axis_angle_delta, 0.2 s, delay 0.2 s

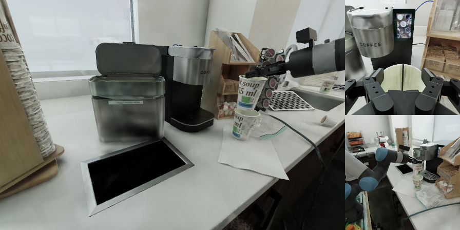R 543 -44 254, 92 9 -37, 10 -100 0, 67. Camera 267 489 332, 73 -53 -42, -57 -82 5

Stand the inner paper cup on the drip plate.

position: 3.0 7.5 -0.5; rotation: 0.34 -0.87 0.35 0.2; gripper: 6.7
